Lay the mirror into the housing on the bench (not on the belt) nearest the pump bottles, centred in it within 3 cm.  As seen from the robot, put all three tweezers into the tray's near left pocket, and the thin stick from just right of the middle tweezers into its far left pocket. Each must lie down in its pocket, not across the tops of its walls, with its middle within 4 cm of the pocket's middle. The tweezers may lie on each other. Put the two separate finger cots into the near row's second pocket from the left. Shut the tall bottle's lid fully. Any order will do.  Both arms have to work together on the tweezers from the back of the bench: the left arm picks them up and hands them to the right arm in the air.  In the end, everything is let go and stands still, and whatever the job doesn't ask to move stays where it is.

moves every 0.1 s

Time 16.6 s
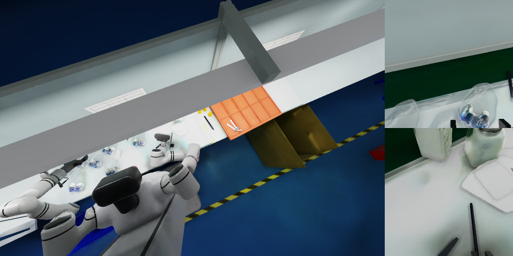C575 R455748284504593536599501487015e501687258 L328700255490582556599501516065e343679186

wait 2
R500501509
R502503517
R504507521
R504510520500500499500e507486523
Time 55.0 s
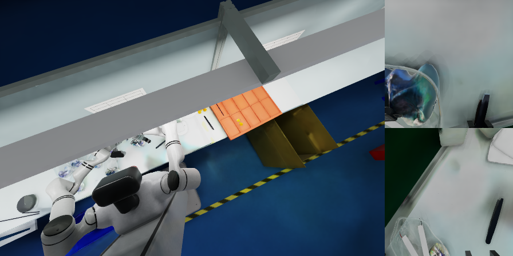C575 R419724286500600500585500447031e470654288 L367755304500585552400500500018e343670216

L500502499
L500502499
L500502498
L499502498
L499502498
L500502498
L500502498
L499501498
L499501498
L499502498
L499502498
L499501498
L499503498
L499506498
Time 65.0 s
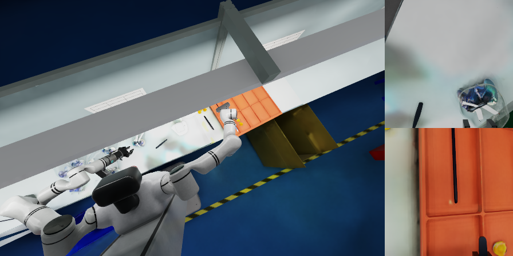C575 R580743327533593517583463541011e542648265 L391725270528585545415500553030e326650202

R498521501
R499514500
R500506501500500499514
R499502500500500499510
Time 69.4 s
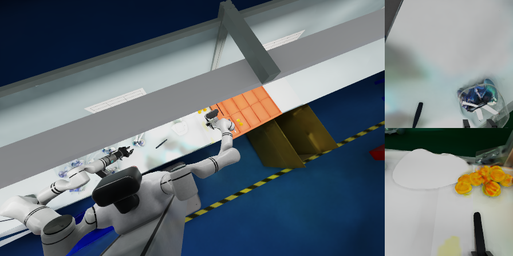C575 R534755329478591535585500553015e542661252 L391725270528585545415500553030e326650202

R500490498
R501491500
R502496501
hold
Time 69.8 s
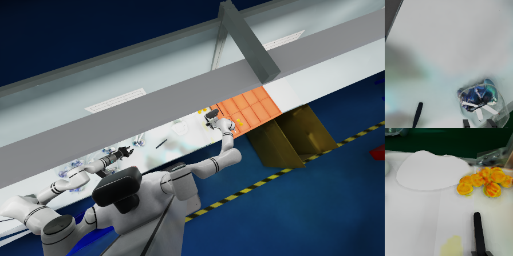C575 R534753329478592534585501553015e543660252 L391725270528585545415500553030e326650202

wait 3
R501484501
R501469501
R517458498502500497490
R531456493503501496490
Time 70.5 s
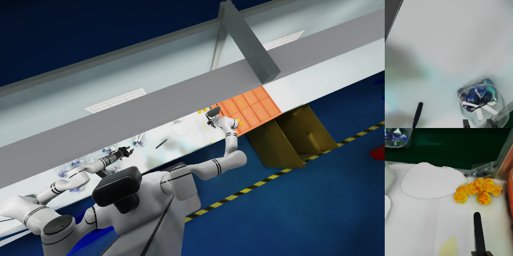C575 R537740328480591536585498552015e547653248 L391725270528585545415500553030e326650202

R553474487503503493490
R565493483504504492490
R569502480504505492490
R567501483504505493490
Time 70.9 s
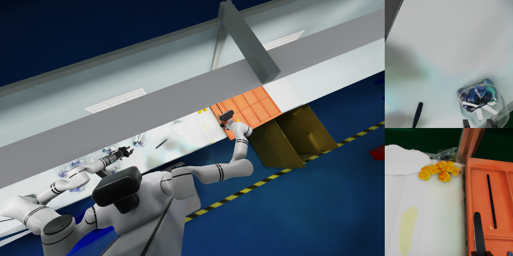C575 R563736322492591542586485549015e551649241 L391725270528585545415500553030e326650202

R551509487503504494490
R538517490503504496490
R518523495
R506526499
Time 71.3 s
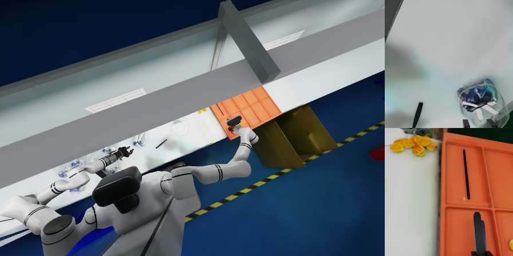C575 R577743318499590544586478545015e549653240 L391725270528585545415500553030e326650202

R497519503
R497513502
R498506503501500500514
R498502502501500500509
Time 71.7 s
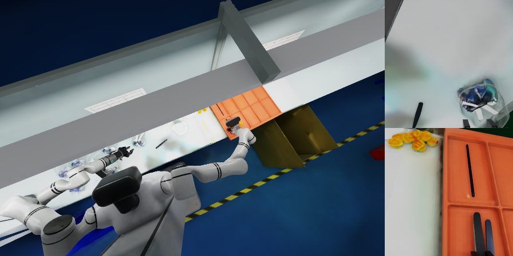C575 R577747319499589545587479545019e548656242 L391725270528585545415500553030e326650202

R499500501500500500507
hold
hold
hold
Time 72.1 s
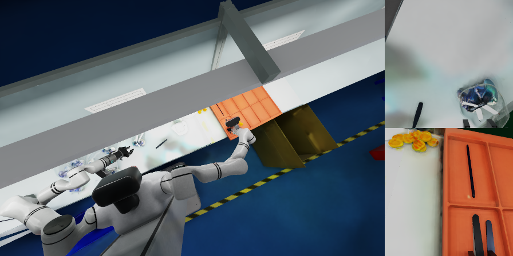C575 R577748319499589545587479545023e548655242 L391725270528585545415500553030e326650202

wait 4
R499486500499495501500
R499472499499490501500
R479467498499483500500
R458473491497477500500
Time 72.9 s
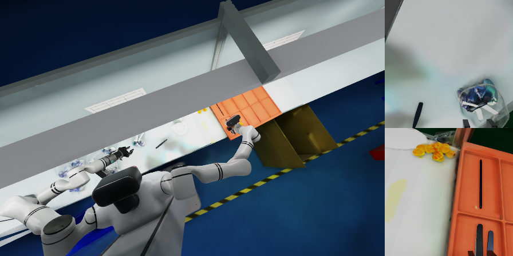C575 R573739319492590543579480557023e550651242 L391725270528585545415500553030e326650202

R444488484496476501500
R440499483497478501500
R436505482497478501500
R436505482497478500500
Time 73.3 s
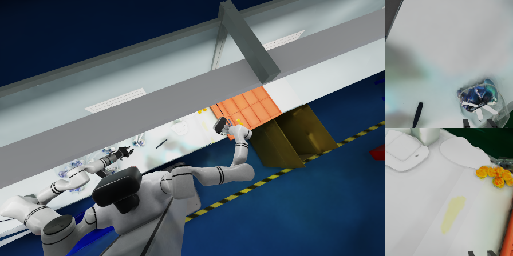C575 R548736312478592533555484582023e551648236 L391725270528585545415500553030e326650202

R436504483497478500500
R435504484497478501500e497509504
R435503485497478501500e496512509
R433503485497477501500
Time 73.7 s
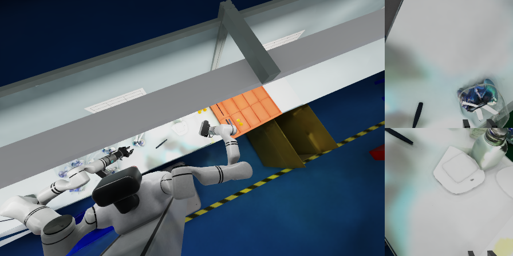C575 R518738304468593518523489597023e550651239 L391725270528585545415500553030e326650202

R434503485498477501500
R434502486498478501500
R434502486497478501500
R432502487498477501500
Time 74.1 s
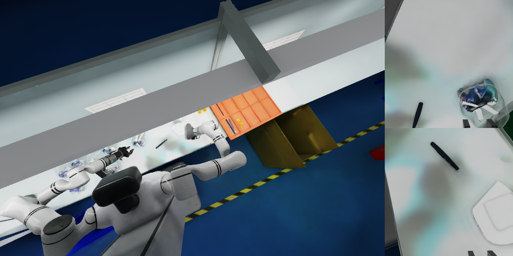C575 R492740297464593503492494599023e546655250 L391725270528585545415500553030e326650202

R432502487498477502500
R432502486498477502500
R432502486498477502500
R431502486498477502500e453521541
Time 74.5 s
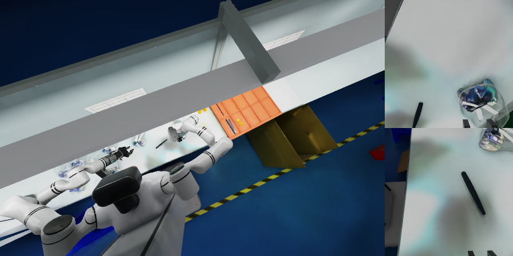C575 R465742291465593487460497592023e533662266 L391725270528585545415500553030e326650202

R435508487498478501500e447521537
R437514485497478501500
R453514488497484501500
R466511492498489502500
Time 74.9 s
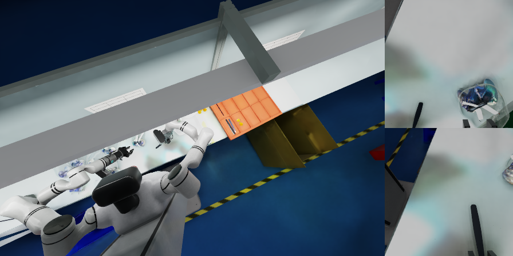C575 R444747287469592475438500578023e514668278 L391725270528585545415500553030e326650202

R484507496499494501500
R493501498
R498500499
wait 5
R490502493500501500500
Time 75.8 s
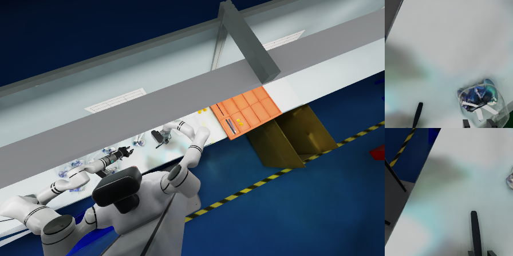C575 R441748286469591474436500577023e510669279 L391725270528585545415500553030e326650202

R480505486
R482512488
R492519495
R499515499
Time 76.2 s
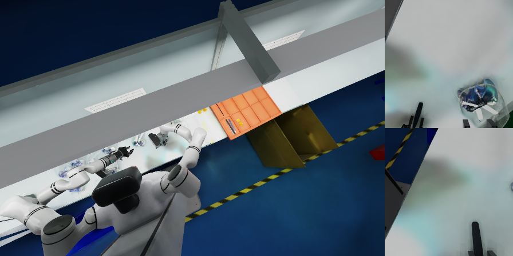C575 R436753282469591474436500576023e507672277 L391725270528585545415500553030e326650202

R499507498
R499504500500501500494
R500504500500501500494
R500503500500501500478
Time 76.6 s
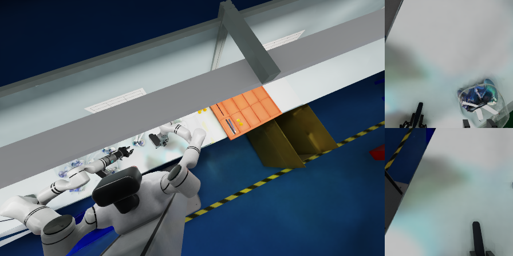C575 R436755282469591474436500577015e506673277 L391725270528585545415500553030e326650202

R501501500500500500481
R501501500500500500488
R501501500500500500488
R501500500500500500489
R501494500
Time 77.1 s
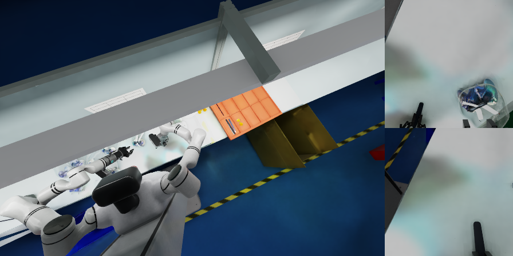C575 R436755282469591474436500577012e506673277 L391725270528585545415500553030e326650202

R501488500
R500491500
R499496501
hold
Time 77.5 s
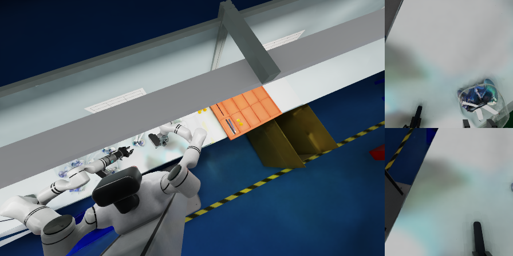C575 R436753282469591474436500577012e508671277 L391725270528585545415500553030e326650202

hold
R500485500
R501470500
R516461506501506500490
R533459510502512500490
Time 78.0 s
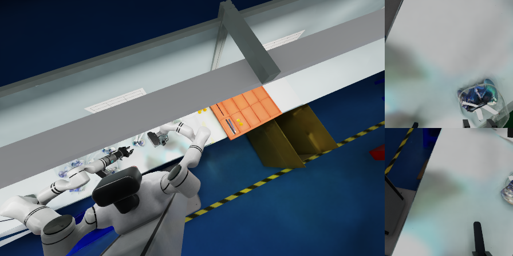C575 R437742282467591475439500579012e511668279 L391725270528585545415500553030e326650202

R554477514503518499490
R565494516502523499490
R571502516502525498490
R569501516502524499490
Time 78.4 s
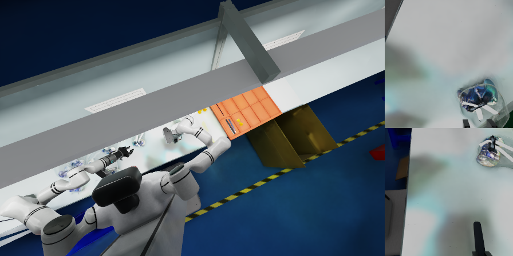C575 R464736290462592491469496595012e535662263 L391725270528585545415500553030e326650202

R568502515502524499490e535491449
R568502515502525499490e527492450
R566502513502524499490
R567502513501525499490
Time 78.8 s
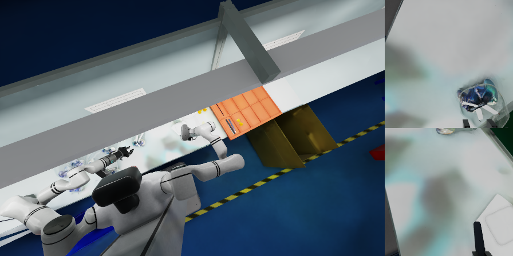C575 R491736297462592508504493600012e546658244 L391725270528585545415500553030e326650202

R567501514501525499490
R566501514502524499490
R566501515502524499490
R566501514502524500490
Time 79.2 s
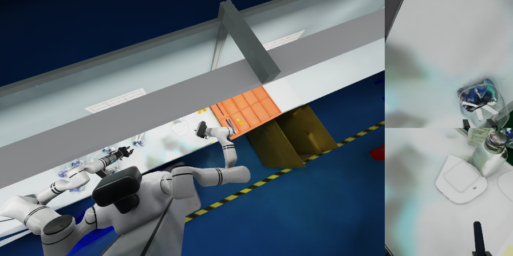C575 R519737304469592523538490592012e549655233 L391725270528585545415500553030e326650202

R565500515503524500490
R565500515502525500490
R564500515502524500490
R564500516503524499490e498505505
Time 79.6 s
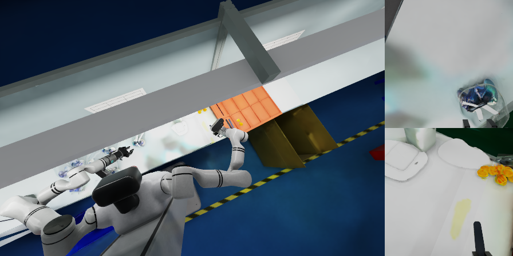C575 R547737310480592535568487572012e549654231 L391725270528585545415500553030e326650202

R562499517503523499490e498505510
R560501516502523500490
R546508513502518500490
R533515512502513500490
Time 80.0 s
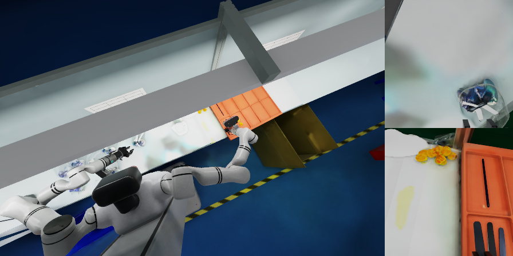C575 R569739315492590542586485549012e548656236 L391725270528585545415500553030e326650202

R515522507501506500490
R504524504
R499519502
R499512501
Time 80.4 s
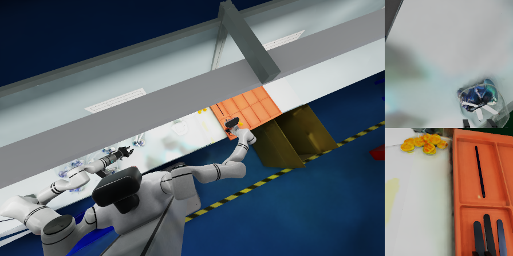C575 R572747316494590542587484546012e546659241 L391725270528585545415500553030e326650202

R498505502501500500514
R498502502500500500510
R499500501500500500507
hold
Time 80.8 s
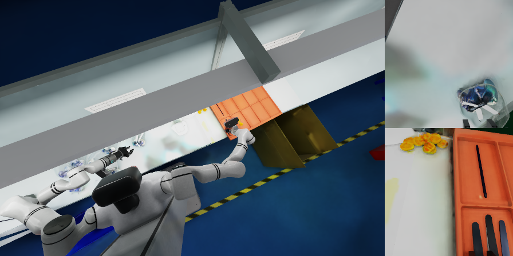C575 R572748317494590543587484546021e546660241 L391725270528585545415500553030e326650202

hold
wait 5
R500489500
R501478499
R505466489
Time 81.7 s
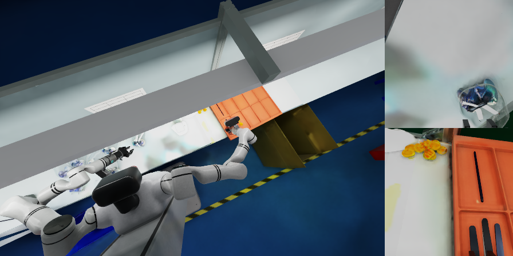C575 R572742316494590543588484546021e547657238 L391725270528585545415500553030e326650202

R507460478
R511466466
R512475460
R510484466
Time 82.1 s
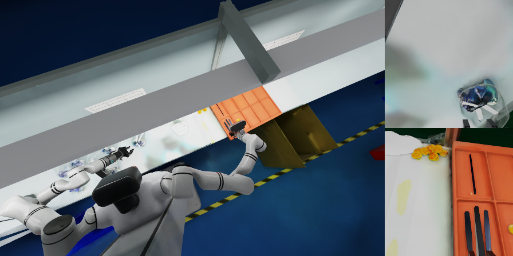C575 R575729304494590543587484546021e550650226 L391725270528585545415500553030e326650202

R507488476
R502494489
R501499496
hold
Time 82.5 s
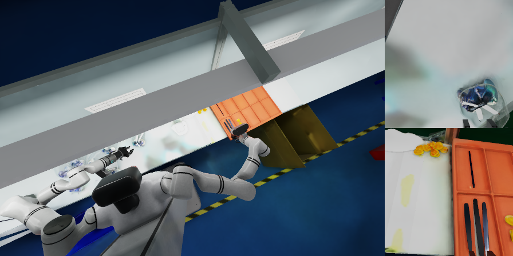C575 R577727299494590543588484546021e550648222 L391725270528585545415500553030e326650202

hold
hold
hold
hold
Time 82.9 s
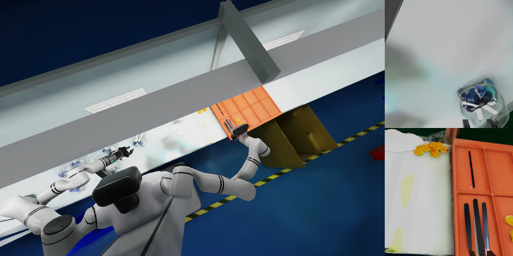C575 R577727300494590543588484546021e550648222 L391725270528585545415500553030e326650202

hold
hold
hold
hold
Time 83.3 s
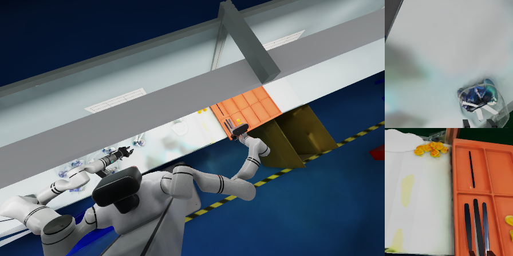C575 R577727300494590543587484546021e550648222 L391725270528585545415500553030e326650202

hold
hold
hold
hold
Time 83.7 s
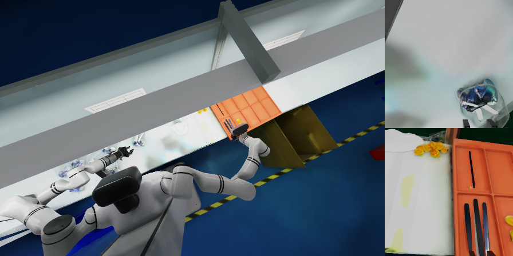C575 R577727300494590543587484546021e550648222 L391725270528585545415500553030e326650202

done
